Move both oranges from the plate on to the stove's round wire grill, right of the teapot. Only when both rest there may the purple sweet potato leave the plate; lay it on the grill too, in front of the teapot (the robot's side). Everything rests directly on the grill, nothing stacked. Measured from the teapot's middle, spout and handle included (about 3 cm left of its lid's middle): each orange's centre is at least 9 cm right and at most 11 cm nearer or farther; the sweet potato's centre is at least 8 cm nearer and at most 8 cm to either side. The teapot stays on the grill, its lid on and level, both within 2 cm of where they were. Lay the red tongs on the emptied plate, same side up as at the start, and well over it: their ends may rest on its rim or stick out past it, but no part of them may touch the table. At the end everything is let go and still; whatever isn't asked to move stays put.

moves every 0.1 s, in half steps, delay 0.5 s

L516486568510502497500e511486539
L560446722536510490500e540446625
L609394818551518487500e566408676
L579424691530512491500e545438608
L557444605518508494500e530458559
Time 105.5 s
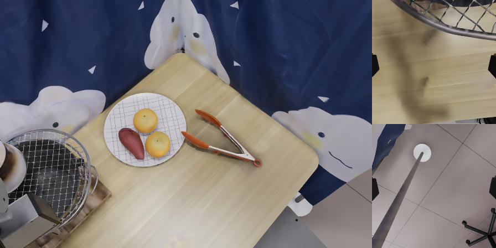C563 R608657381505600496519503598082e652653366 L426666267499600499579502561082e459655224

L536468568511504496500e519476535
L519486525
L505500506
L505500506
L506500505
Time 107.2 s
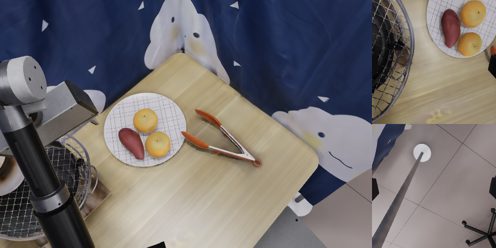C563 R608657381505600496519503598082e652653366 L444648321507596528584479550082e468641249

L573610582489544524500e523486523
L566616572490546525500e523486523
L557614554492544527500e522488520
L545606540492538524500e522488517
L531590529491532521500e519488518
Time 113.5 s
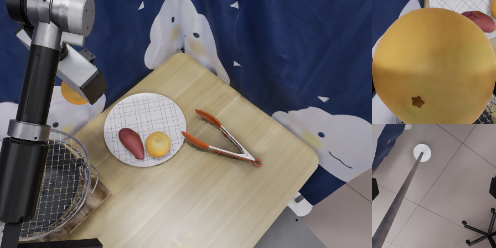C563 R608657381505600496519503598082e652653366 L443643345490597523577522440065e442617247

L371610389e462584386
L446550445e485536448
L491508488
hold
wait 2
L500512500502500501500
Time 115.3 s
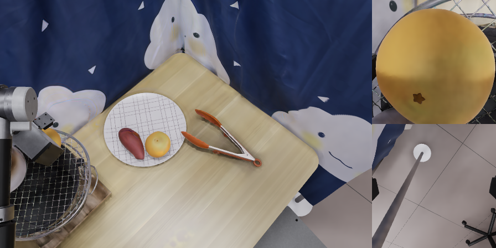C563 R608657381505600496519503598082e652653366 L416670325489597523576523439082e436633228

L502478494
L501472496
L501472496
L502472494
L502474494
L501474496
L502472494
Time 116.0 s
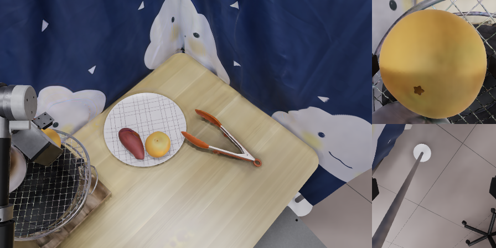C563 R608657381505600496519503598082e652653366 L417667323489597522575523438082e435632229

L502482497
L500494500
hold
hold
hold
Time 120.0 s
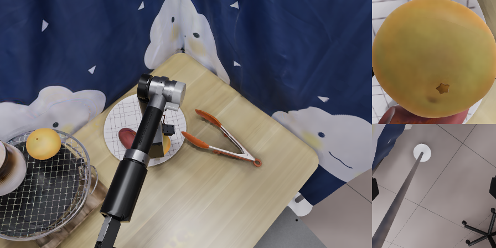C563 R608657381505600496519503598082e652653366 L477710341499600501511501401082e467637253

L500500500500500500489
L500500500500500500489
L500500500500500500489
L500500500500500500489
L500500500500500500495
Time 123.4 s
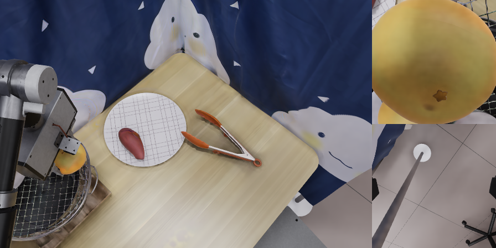C563 R608657381505600496519503598082e652653366 L431663310500600501476501403066e433625232

L500512500500502503500
L500524500
L501524498
L500516500
L500510500
L500506500500500500516
L500502500500500500516
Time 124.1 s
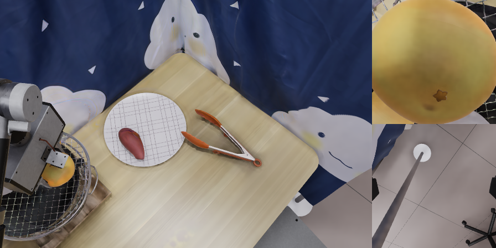C563 R608657381505600496519503598082e652653366 L427667307499600501476501403066e431628226

hold
hold
hold
hold
L500488500
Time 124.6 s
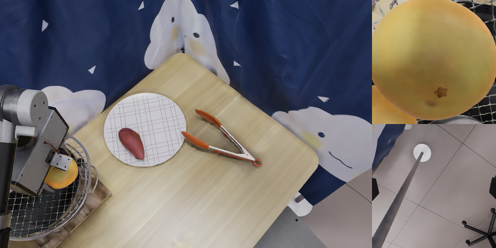C563 R608657381505600496519503598082e652653366 L428669307499600502476501403080e431629226

L500476500
L500472500
L500472500
L499472502
L499472502
L499472502
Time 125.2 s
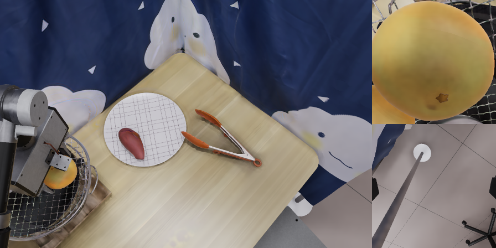C563 R608657381505600496519503598082e652653366 L427667306498600501475500403082e431629226

L499472502
L499480502
L500492500
hold
hold
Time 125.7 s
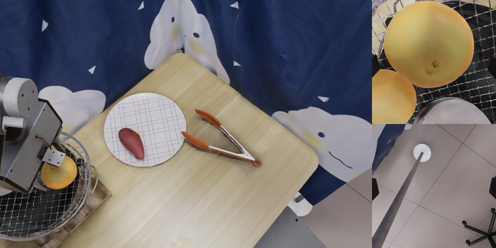C563 R608657381505600496519503598082e652653366 L427660306498600501476500403082e430626228

hold
L544482524502520501500e513492525
L625446561506556502500e539478571
L639438563508560503500e544474577
L568468530503528502500e523484538
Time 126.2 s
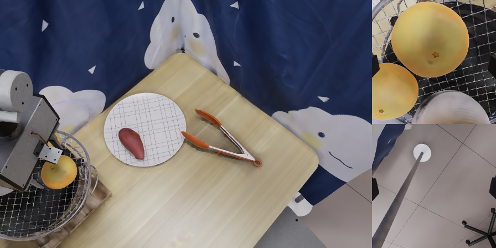C563 R608657381505600496519503598082e652653366 L427657306498600501476501403082e431623231

L512492507
hold
hold
hold
L503514510500502500500e504504501
L515550537501506498500e515512509
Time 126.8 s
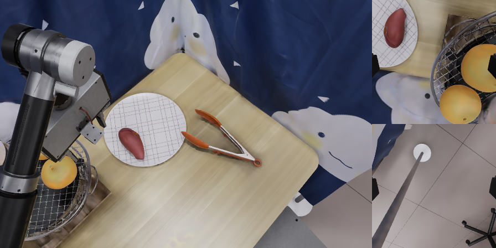C563 R608657381505600496519503598082e652653366 L448648317498600505446503416082e436621241

L528596562501512498500e529524518
L537632577500518500500e543530523
L538652578500520503500e550534527
L536656571502522507500e553534523
L531642555502524507500e550530521
L525614537502520507500e541524516
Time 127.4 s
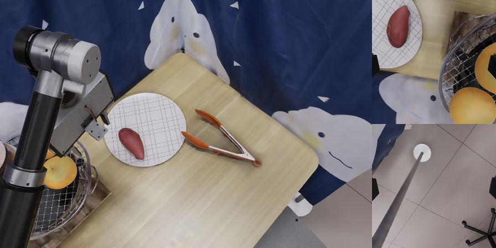C563 R608657381505600496519503598082e652653366 L451658325498600507442504419082e440623243

L515568519501512506500e525514510
L506524505e512506504
L503504500
hold
hold
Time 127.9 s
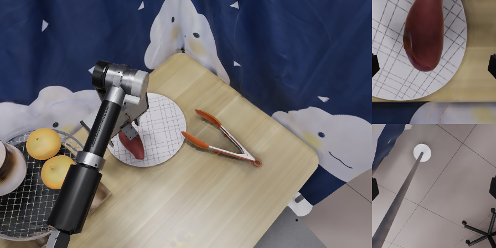C563 R608657381505600496519503598082e652653366 L458696343495599510426503433082e451630248

hold
L500512503500500500495
L500524503500502500495
L502526501
L502524501e526522500
L500522503e527524501
L506522502500502497500
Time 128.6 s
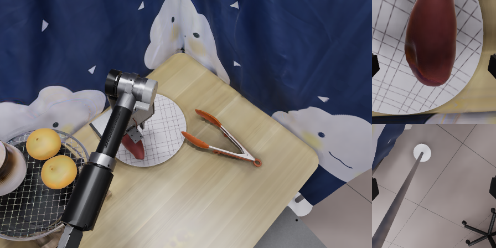C563 R608657381505600496519503598082e652653366 L459700344494599510424502434079e454632249

L502518501
L500516500
L502514501
L502512501
L502512501500502500500
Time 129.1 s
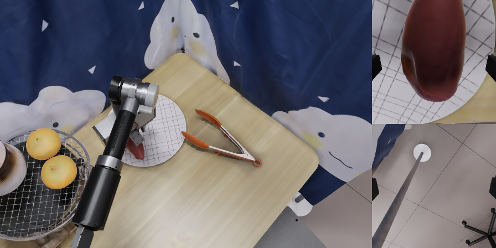C563 R608657381505600496519503598082e652653366 L459706345494599510423502436078e458635249

L500510500e513510500
L500504500499500502495e512508501
L504500501500500500495
L500498500500500500489
L498502499500500500495
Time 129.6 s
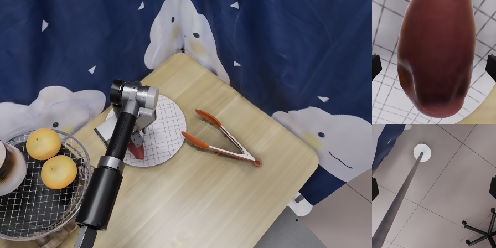C563 R608657381505600496519503598082e652653366 L460710345495599510423502436078e459636249

L500500500500500500489
L500500500500500500495
L500500500500500500489
L500500500500500500489
L500500500500500500489
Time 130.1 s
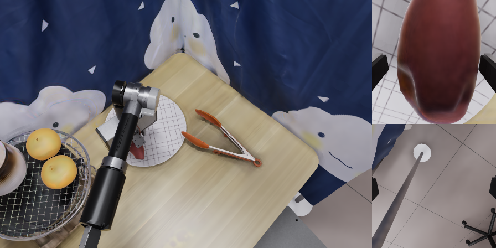C563 R608657381505600496519503598082e652653366 L460711345494599510423502437068e460637249

L500500500500500500495
L500500500500500500489
L500500500500500500495
L500500500500500500495
L500488500500500500495
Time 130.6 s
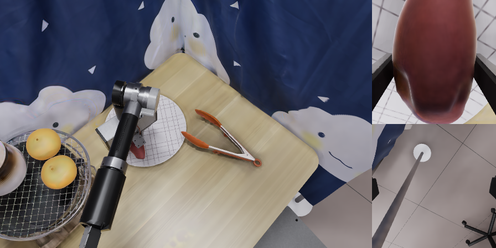C563 R608657381505600496519503598082e652653366 L460711345494599510423502437053e460637249

L500476500500500500505
L499474502
L499480502
L500492500
hold
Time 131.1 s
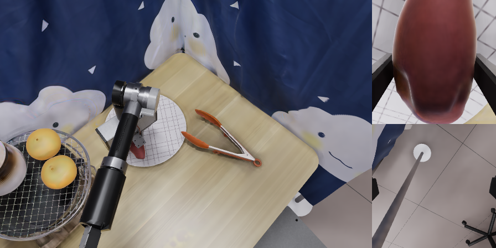C563 R608657381505600496519503598082e652653366 L460710345494599509422501437054e460637249

hold
hold
L500490497e497500498
L497464488500496497500e489500494
L494432475499492492500e481500488
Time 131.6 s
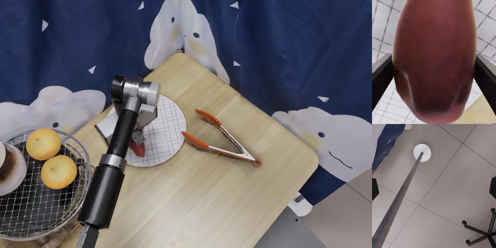C563 R608657381505600496519503598082e652653366 L460706345494599510422502437054e459636249

L487404462499492492500e475498483
L479380448499490492500e470496479
L472366432499490492500e467496477
L463358418501490496500e464494475
L458360404501490498500e464494472
L453374398502490501500e465494473
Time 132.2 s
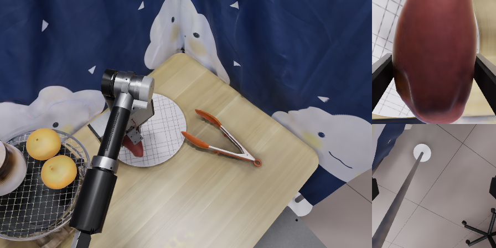C563 R608657381505600496519503598082e652653366 L459692339498600508425504434054e456636247

L455390399502492504500e470494474
L460412408504494505500e476496479
L470436428504494505500e482498484
L482464458e489496491
L493488487e497498498
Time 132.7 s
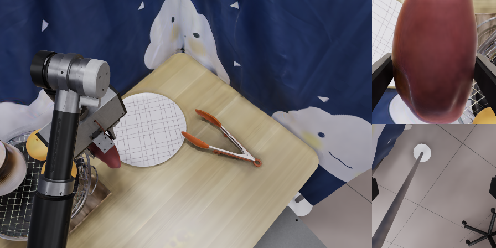C563 R608657381505600496519503598082e652653366 L449656314501600506433505426054e447635240

hold
hold
hold
hold
L469524491500488500500e498516480
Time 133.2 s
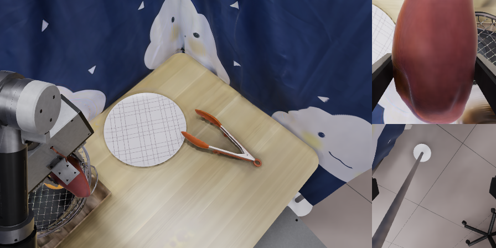C563 R608657381505600496519503598082e652653366 L443641298497600508435504424054e443635235

L395578466502466501500e489548433
L340616432499454507500e485568395
L368598425497462510500e490552411
L447542461498484503500e498522460
L492508491
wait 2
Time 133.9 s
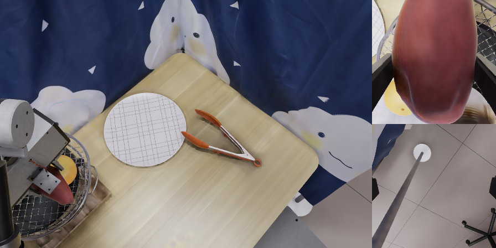C563 R608657381505600496519503598082e652653366 L423655291493599508453504412054e441640228

hold
L500512500
L498524499
L500528497
L501528498
L501530498
L500520497
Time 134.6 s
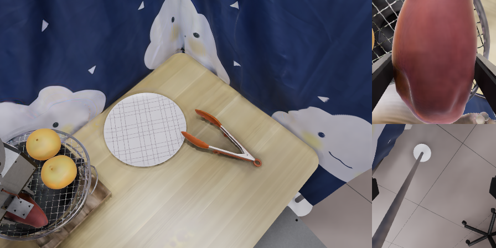C563 R608657381505600496519503598082e652653366 L415661286490599507460502409054e441646218

L498512499
L500510500
L500506500499500502523
L500502500499500502523
L500500500500500500505
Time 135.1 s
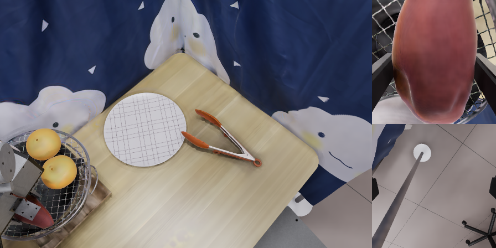C563 R608657381505600496519503598082e652653366 L416668286491599506460502409054e442648216

hold
hold
hold
L501488498
L503476500
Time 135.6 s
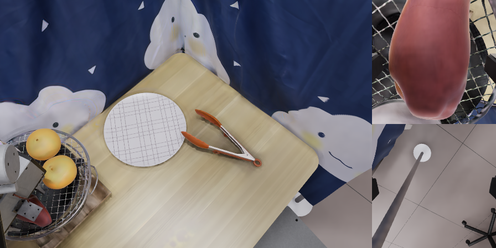C563 R608657381505600496519503598082e652653366 L416669286490599506459502409076e442649215

L503472500
L503472500
L502472501
L503472500
L503472500
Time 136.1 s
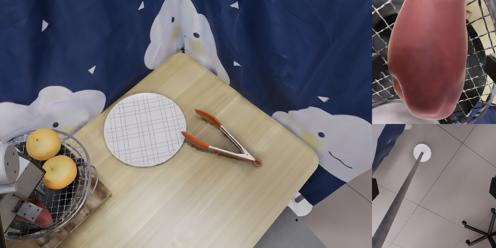C563 R608657381505600496519503598082e652653366 L415667286490599506459501409076e442648216

L502472501
L500480500
L500494500
hold
hold
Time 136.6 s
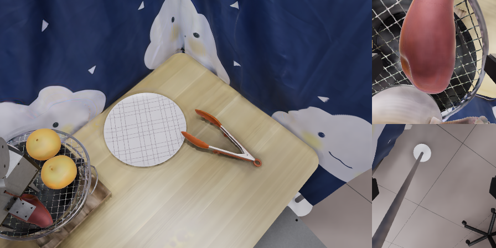C563 R608657381505600496519503598082e652653366 L416660285490599506459501409076e441645218

hold
L534488524500498497500e513494528
L601464566499498492500e537482579
L613456570499500492500e542476586
L556476536e522486543
L511494509
hold
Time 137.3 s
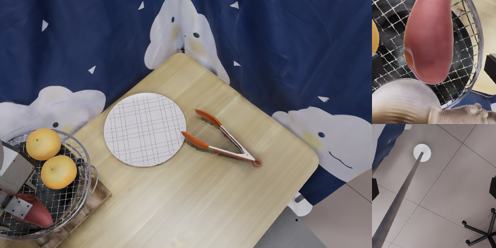C563 R608657381505600496519503598082e652653366 L419656287491599505461501408076e441643223

hold
hold
L516514515e509504505
L560550557499496494500e532512520
L622596597496494489500e560518539
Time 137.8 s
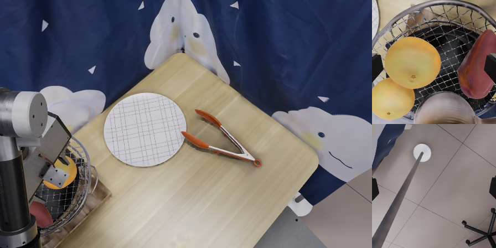C563 R608657381505600496519503598082e652653366 L434650296494600506461503408076e449641235

L680628620493494487500e585522551
L726644620494492485500e605520557
L749642603494492488500e615516554
L752630577495492491500e616508550
L724606550498492493500e605502541
L678574532499494494500e583498530
L605542515498496499500e551496519
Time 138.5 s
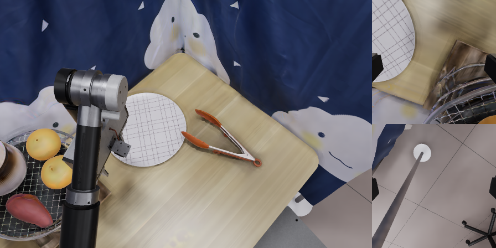C563 R608657381505600496519503598082e652653366 L463673319502600503467504406076e461644242

L538516504e519498508
L507502501
hold
hold
hold
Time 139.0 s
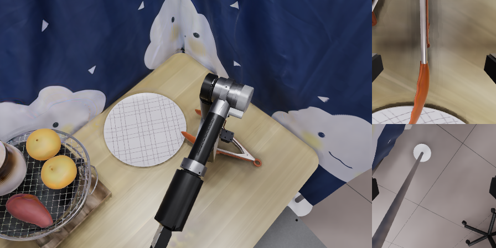C563 R608657381505600496519503598082e652653366 L522703336509600502476504403076e486646253

L500512500500500500495
L501524498500498500495
L504528498500498500489
L503528500500498500489
L501526498500498500489
L501522498500500500489e492502497
L501522498500500500489e493500499
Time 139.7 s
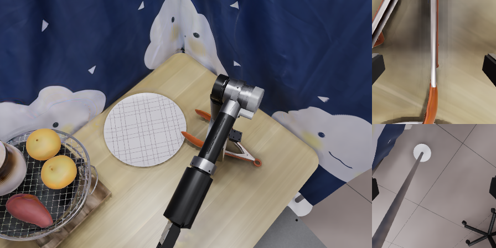C563 R608657381505600496519503598082e652653366 L523705337509600502476505403073e489646253

L500520500500500500489
L501516498498498499489
L501510498500498500492
L502504501500500500489
L500502500500500500489
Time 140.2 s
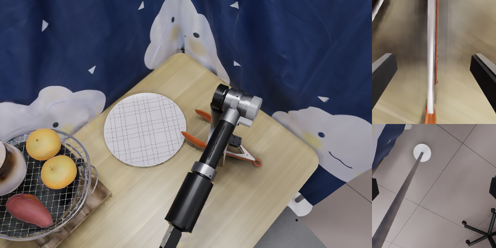C563 R608657381505600496519503598082e652653366 L524712336510600503477505403050e489648252

L500500500500500500489
L500500500500500500489
L500500500500500500489
L501500498500500500489
L500500500500500500491
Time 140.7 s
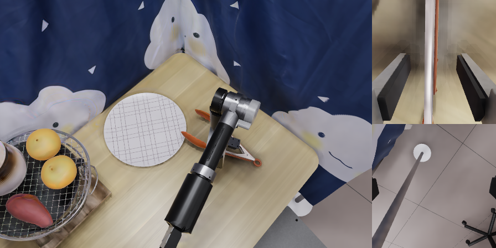C563 R608657381505600496519503598082e652653366 L523714336509600502478504402031e489648252

L500500500500500500493
L500498500500500500495
L500500500500500500495
L500500500500500500495
L500500500500500500495
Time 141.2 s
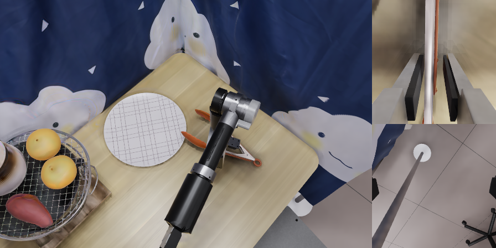C563 R608657381505600496519503598082e652653366 L523714336509600502478504403010e489648252

L500488500500500500505
L500476500
L502474501
L502472501
L499472502
L499484502
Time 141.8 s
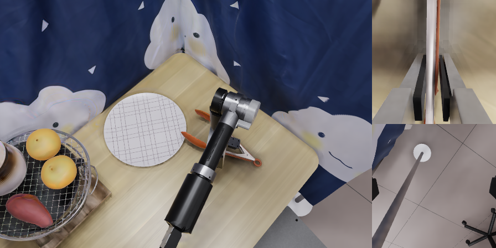C563 R608657381505600496519503598082e652653366 L523714336509600502478504403008e489648252

L500496500
hold
hold
hold
hold
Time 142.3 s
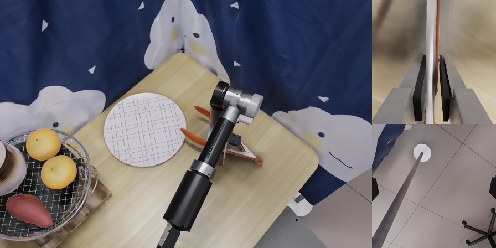C563 R608657381505600496519503598082e652653366 L523708336509600502478504403008e488647253

L475500513500490500500e493496502
L407502542502464501500e478486506
L334502561500436503500e463474512
L292500559499418502500e453466514
L293498544500418500500e455464513
L329498524501434498500e461470511
L396498510500458497500e475480506
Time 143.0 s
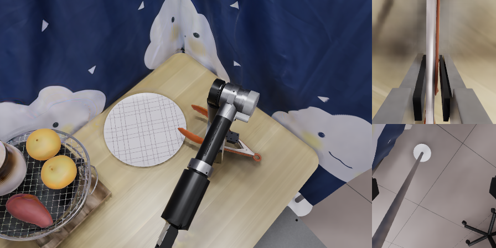C563 R608657381505600496519503598082e652653366 L515707340509600504490505401008e486645254

L462498503500484497500e490490503
L494498501
hold
hold
hold
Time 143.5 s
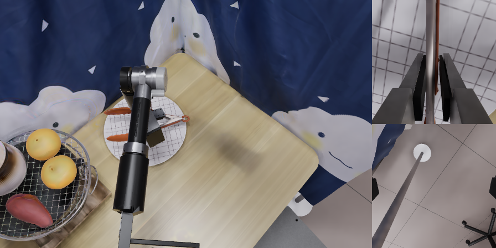C563 R608657381505600496519503598082e652653366 L468708349504600507553504415008e477638256

hold
L500512500
L500524500
L500522500
L500514500e478494498
L500510500e472492496
L494504501500502503530
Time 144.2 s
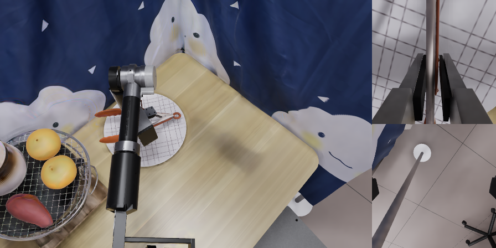C563 R608657381505600496519503598082e652653366 L468708350505599509554505416008e475637256

L498500499500500503530
L498500499499500502508
hold
hold
hold
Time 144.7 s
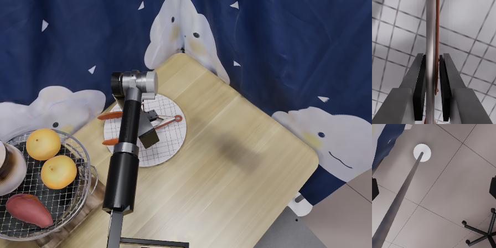C563 R608657381505600496519503598082e652653366 L469712350505599509553505415030e473636256

L500488500500500500540
L498476499500500500540
L498474499500500500518
L497474498500500500504e472492493
L497472498e466490494
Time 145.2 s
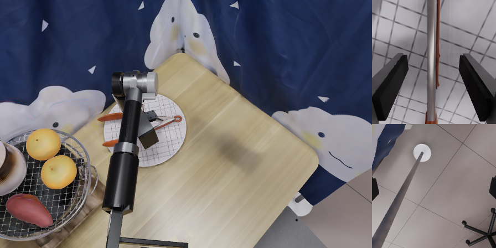C563 R608657381505600496519503598082e652653366 L468712350504600508553505415038e472636256

L492472497
L496472499
L496474499
L497484500e477490497
L500494500e480492497
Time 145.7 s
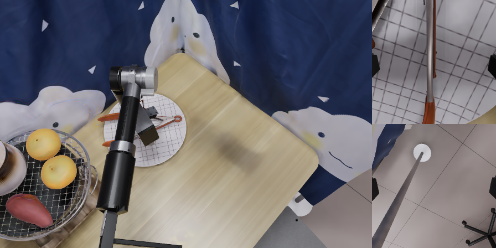C563 R608657381505600496519503598082e652653366 L468705349505600508553505415082e469635256

L496498499
hold
hold
hold
hold
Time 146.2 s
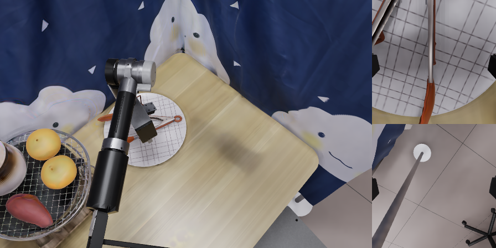C563 R608657381505600496519503598082e652653366 L468700349505600508553504415082e466633255

hold
hold
hold
hold
hold
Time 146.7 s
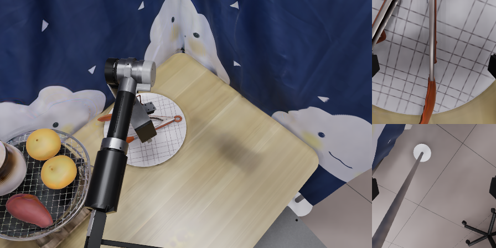C563 R608657381505600496519503598082e652653366 L468700349505600508553505415082e465633255

hold
hold
hold
hold
hold
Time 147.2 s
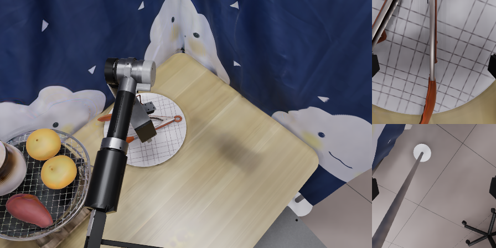C563 R608657381505600496519503598082e652653366 L468700349505600508553505415082e465633255

done
